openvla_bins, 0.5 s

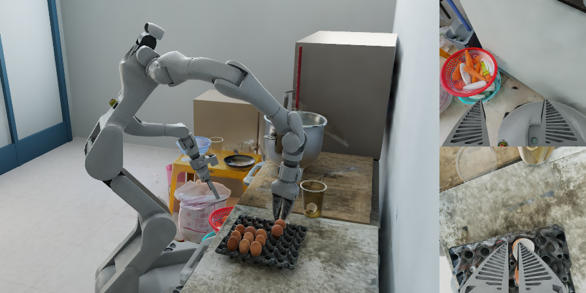R 234 282 1674, -11 91 40, 81 31 -49, 17. L -28 250 2328, 40 83 39, 28 30 -91, 119. Base. Camera 904, 0 -94 -34

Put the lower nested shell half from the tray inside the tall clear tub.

129 126 128 128 128 127 20 128 128 128 128 128 128 253 128 128 128
